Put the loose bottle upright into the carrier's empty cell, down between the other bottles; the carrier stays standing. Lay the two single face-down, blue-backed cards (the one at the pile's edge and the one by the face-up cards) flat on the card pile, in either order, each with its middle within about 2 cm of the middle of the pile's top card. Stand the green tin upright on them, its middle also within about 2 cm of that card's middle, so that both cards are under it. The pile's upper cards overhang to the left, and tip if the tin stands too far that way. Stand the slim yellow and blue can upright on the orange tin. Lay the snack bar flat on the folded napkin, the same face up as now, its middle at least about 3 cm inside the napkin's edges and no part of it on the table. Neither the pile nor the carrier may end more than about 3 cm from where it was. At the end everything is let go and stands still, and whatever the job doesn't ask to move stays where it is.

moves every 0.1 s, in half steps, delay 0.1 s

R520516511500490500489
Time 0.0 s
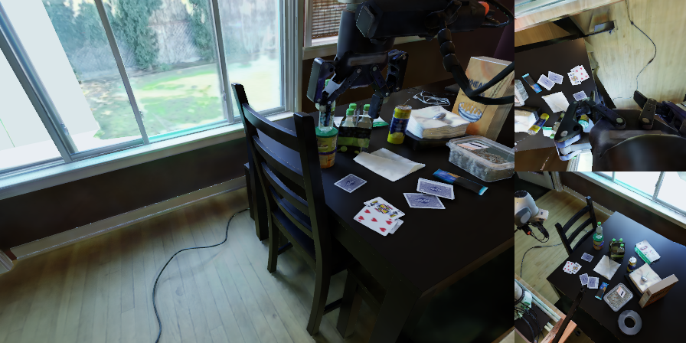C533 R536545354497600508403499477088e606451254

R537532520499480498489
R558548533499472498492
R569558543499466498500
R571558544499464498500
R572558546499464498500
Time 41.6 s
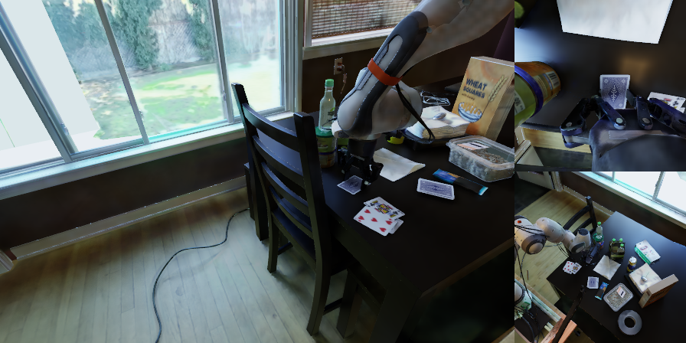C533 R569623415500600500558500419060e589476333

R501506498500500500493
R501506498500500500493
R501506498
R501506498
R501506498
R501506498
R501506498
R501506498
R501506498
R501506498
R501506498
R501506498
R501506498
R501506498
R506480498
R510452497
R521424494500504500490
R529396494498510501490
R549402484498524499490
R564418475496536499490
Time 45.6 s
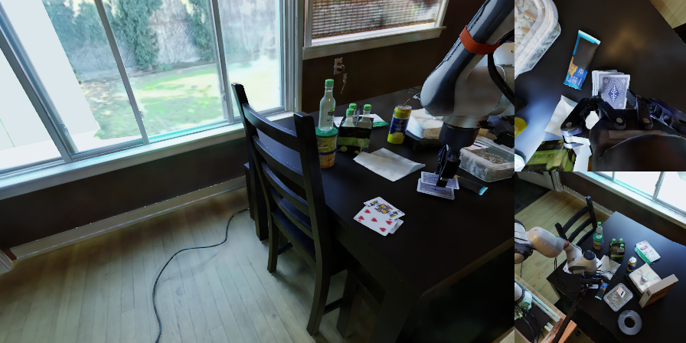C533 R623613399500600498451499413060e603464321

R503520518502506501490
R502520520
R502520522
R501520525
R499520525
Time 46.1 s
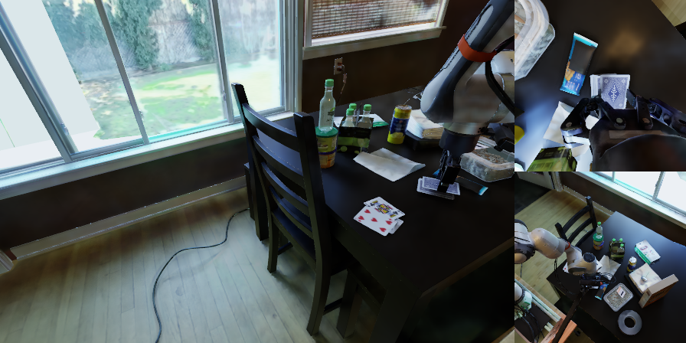C533 R624616398501600498449499414060e603466323

R500518527
R498512528
R498506528
R498502530
R498500530
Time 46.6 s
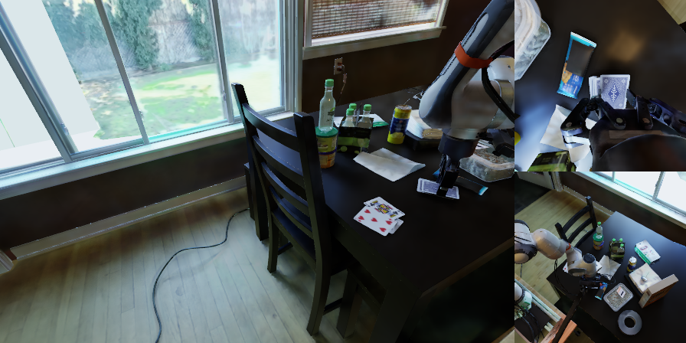C533 R624619397501600498449499414060e603467325

R498498530
R498500530
R499500525
R501502518
R501502510
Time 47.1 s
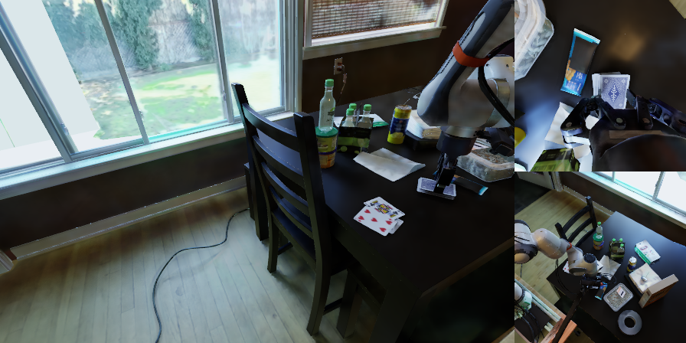C533 R624618400500600500447500415060e603468326

R501502502
hold
hold
R499498496
R499498496
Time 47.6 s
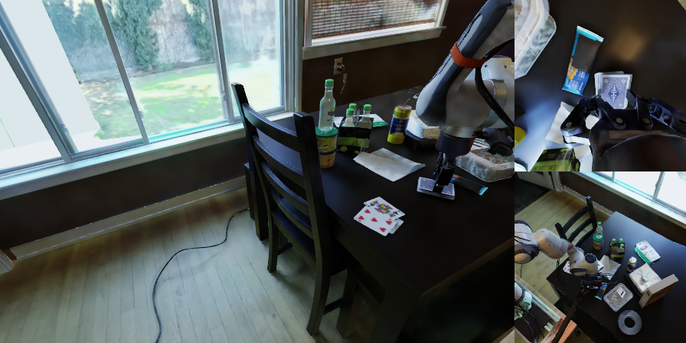C533 R624619401500600500448500414060e603468327

R499498496
R499498496
R499498496
R499498496
R499498496
R499498496
R499498496
R499498496
R499498496
R499498496
R499498496
R499498498500500500518
R499496498500500500518
R499496498500500500518
R499496498500500500509
hold
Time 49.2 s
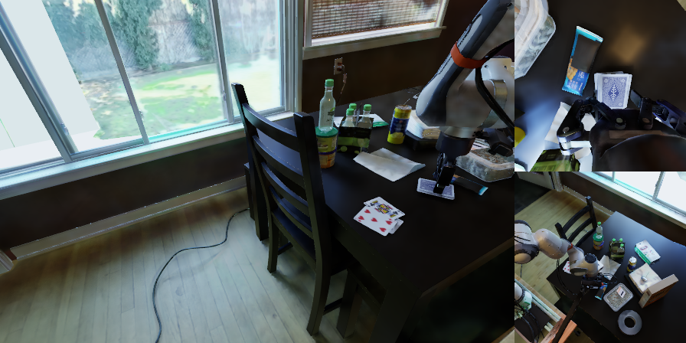C533 R624619401500600500448500414078e603468327

hold
hold
hold
hold
hold
hold
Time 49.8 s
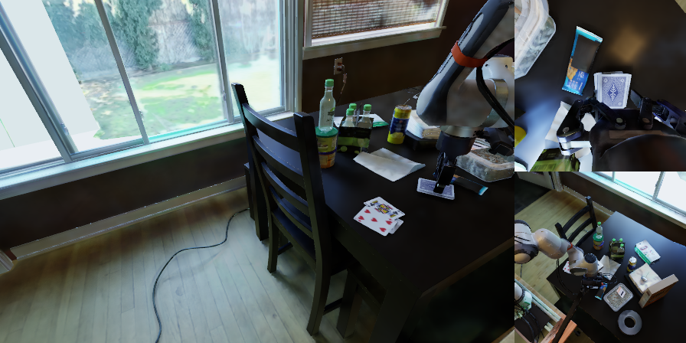C533 R624619401500600500448500414078e603468326

R504472501
R509442504
R537438514500496500500
R567444522
R590460530499492498500
R602484535499490496500
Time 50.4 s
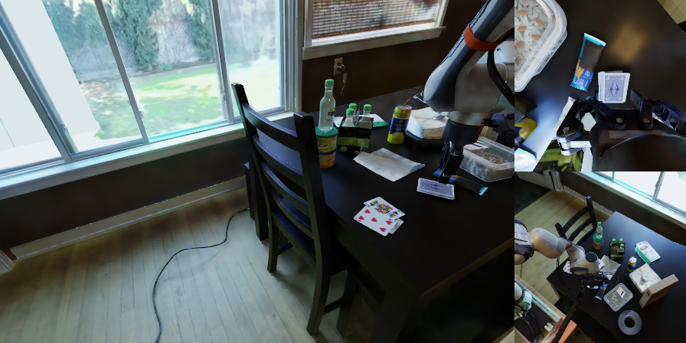C533 R628611403498600501449500414078e605465322

R598502538496490495500
R586516538496490495500
R571524538496492495500
R551540533496492495500
R535548527494494495500
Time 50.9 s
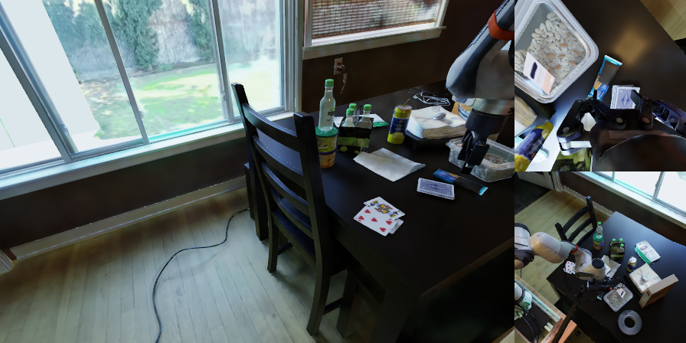C533 R642607406498600502452501412078e610466323

R523552522495496497500
R519550522
R516546520
R517542522
R515540523
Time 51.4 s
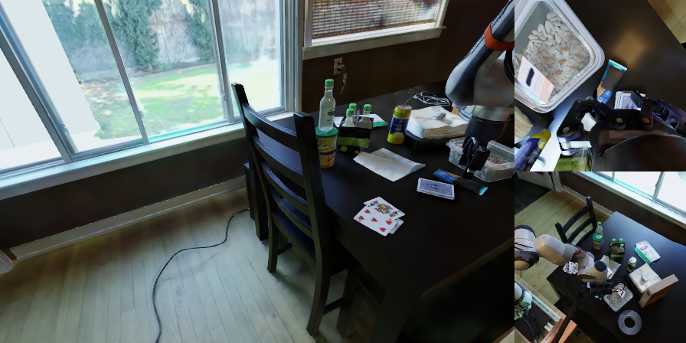C533 R645613407499600500453499412078e611469327

R515538523
R513534523
R513530523
R511526524
R511522524
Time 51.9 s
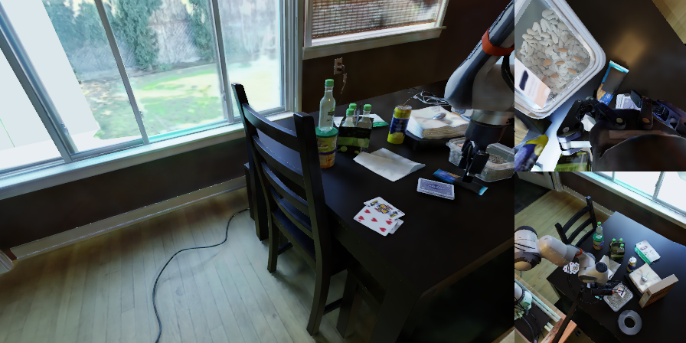C533 R645615407498600498453498412078e612471328

R511522524
R510520520
R508516514
R505510509
R501502504
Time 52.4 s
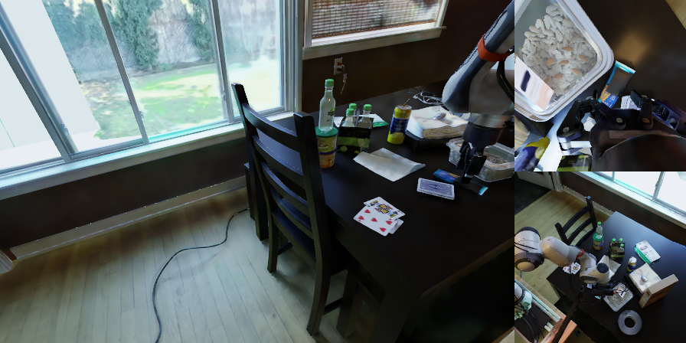C533 R647618409499600499454499411078e613473331

hold
R498494499
R497494497
R497496497
R497496497
R499496496
R499496496
R499496496
R499496496
R499496496
R499496496
R499496496
R498496494
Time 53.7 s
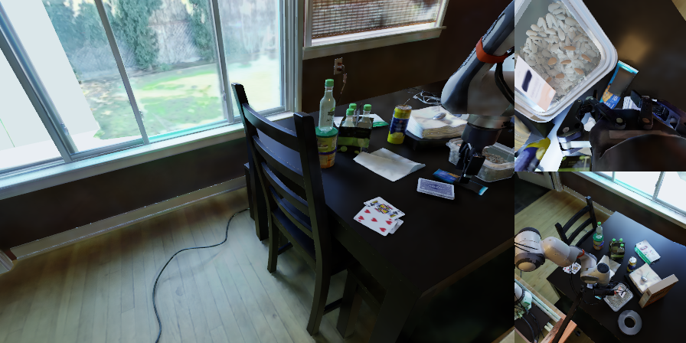C533 R647618410500600500454500411078e613474331

R498498494
R496500495
R497500497
hold
hold
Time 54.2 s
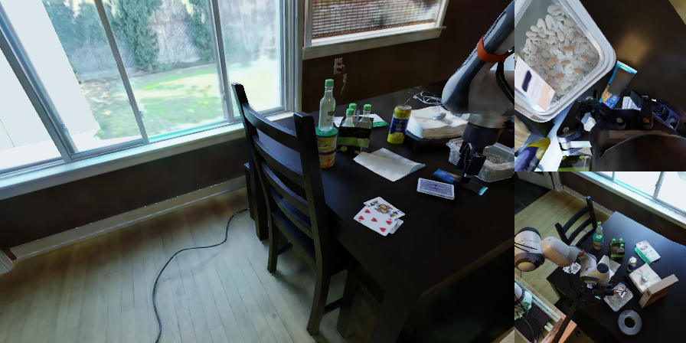C533 R647618410500600500454500411078e613474331

hold
R499506498
R499512498
R499516498500498500500
R501518498
R502520499
R505522503
R506524505
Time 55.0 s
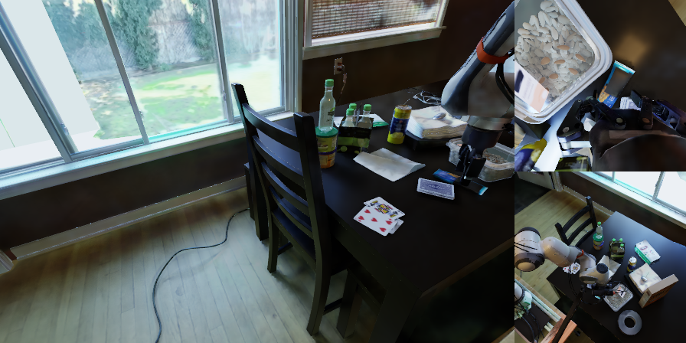C533 R646619408499600499454499411078e613474331

R506526507
R507528508
R507530508
R507532510
R507532510
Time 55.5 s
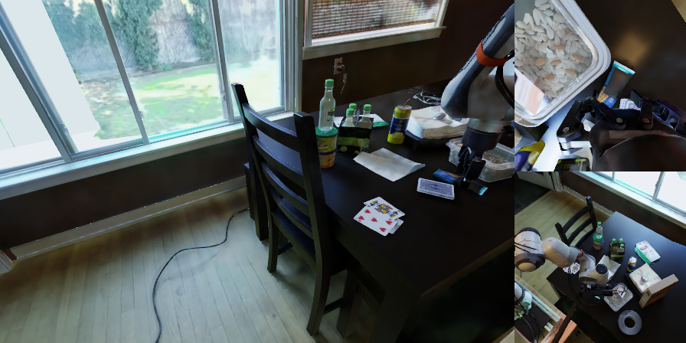C533 R646621408499600499454499411078e613474331

R507532510
R508532512
R508532512
R508532514
R510532514
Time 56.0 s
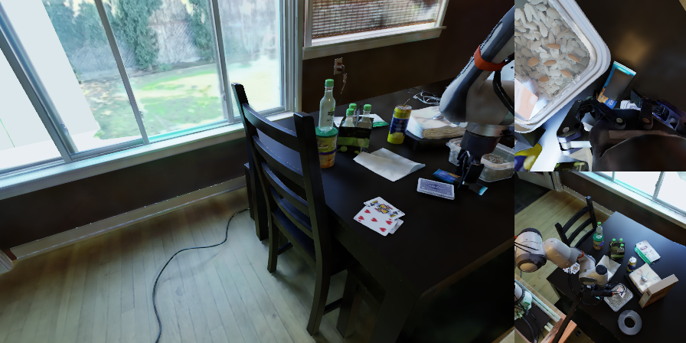C533 R646623407499600499454499411078e613475332

R510532514
R511534516
R509534516
R508538514
R508542514
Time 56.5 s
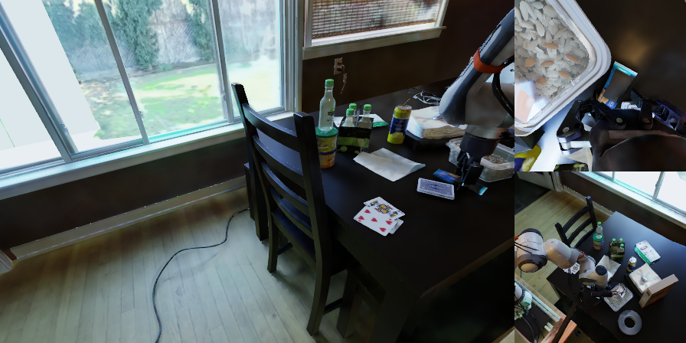C533 R646624407499600500454499411078e614476333

R500500500
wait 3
R500494500
R501490502
R500490500500500500460
R500492500500500500460
R499496498498500501460
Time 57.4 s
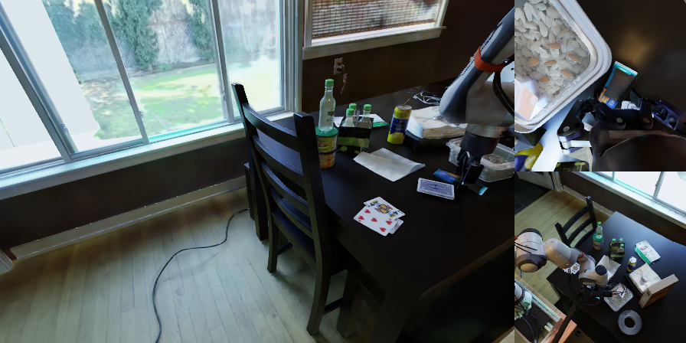C533 R646623408499600500454500411070e614475333

R499498498498500501460
R499500496498500501462
R498502494498500501471
R498504494498500501478
R500504494498500501478
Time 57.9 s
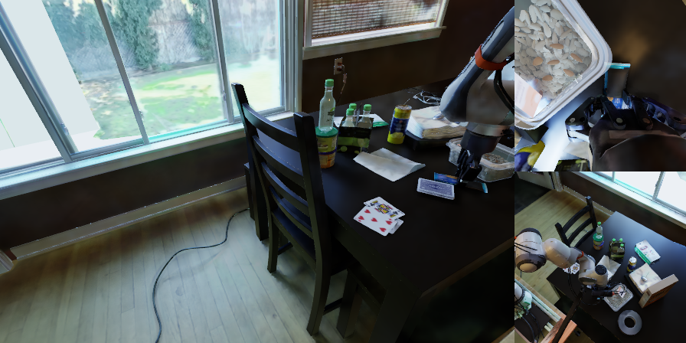C533 R646622408499600501454500411040e614475332

R498504494498500501478
R500504494
R500504494
R498504494
R501504496
R501504496
R501504496
R501504496
R501504496
R501504496
R501504496
R501504496
R501504496
R496482495
R492458494
R477434507498494499490
R465412525501486498490
R451408546503476495490
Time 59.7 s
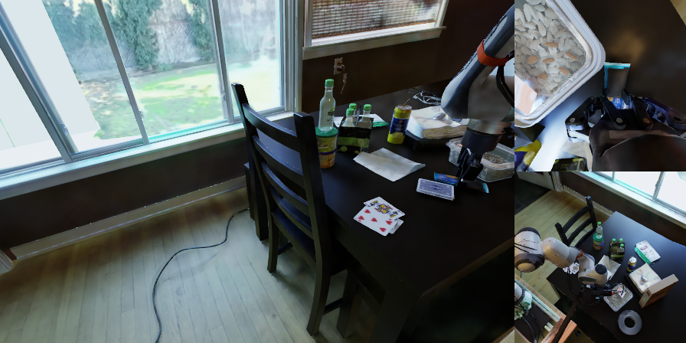C533 R644619406497600498456497410040e613473330

R442414558503468495490
R444428564503466495490
R443446575503458497490
R444458581503452497490
R465470566503464495490
